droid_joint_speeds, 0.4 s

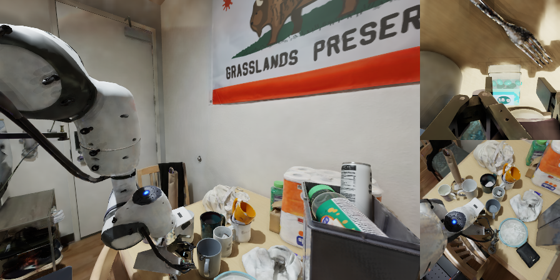R joints -35 33 34 -148 13 197 -61, 509 36 31, 37 20 -91, -61 79 -7, 56. Camera 248 -463 534, 62 77 -12, 78 -63 0

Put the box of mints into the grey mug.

[0.00, -0.01, 0.00, 0.00, 0.00, 0.00, 0.00, 0.37]
